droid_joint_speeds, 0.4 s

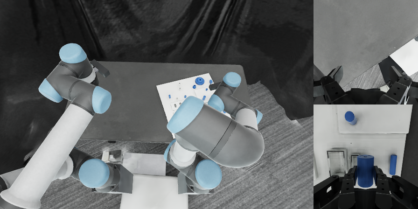R joints -216 -90 133 -133 -91 -52, 386 -371 68, -2 0 -100, 28 -96 -1, 30. L joints -204 -117 115 -89 -89 17, 332 252 310, 1 1 -100, -65 -76 -1, 85. Camera -92 -42 1046, 46 2 -89, 1 -100 -2

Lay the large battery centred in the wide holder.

[0.28, -0.09, 0.05, 0.12, -0.08, 0.28, 1.00, 0.00, 0.00, 0.00, 0.00, 0.00, 0.00, 0.00]
